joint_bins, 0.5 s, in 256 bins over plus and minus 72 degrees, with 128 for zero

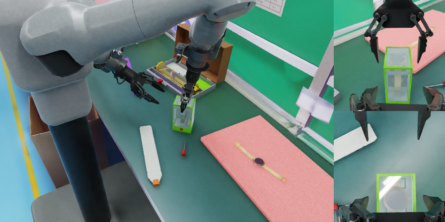R joints 52 58 -109 101 32 -4 -52, 403 -106 123, -12 12 -99, 71 70 0, 89. L joints -11 -45 95 -131 -70 0 -50, 333 -39 142, 59 -60 -53, -71 -70 0, 77. Camera -64 -776 793, 38 65 -66, 87 -50 0

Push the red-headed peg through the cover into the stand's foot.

142 117 129 135 133 127 119 250 128 128 128 128 128 128 128 219
